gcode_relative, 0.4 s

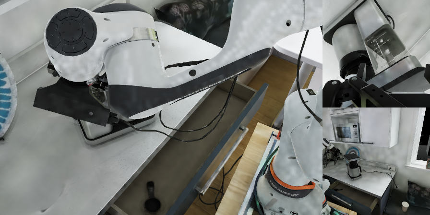R 535 205 524, 45 -36 -82, 87 38 31, 88. Camera 96 567 1057, 33 -56 -76, -86 -51 0

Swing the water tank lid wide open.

G91 G1 X3.0 Y-3.1 Z1.4 A0.0 B-0.3 C-0.8 S87.6
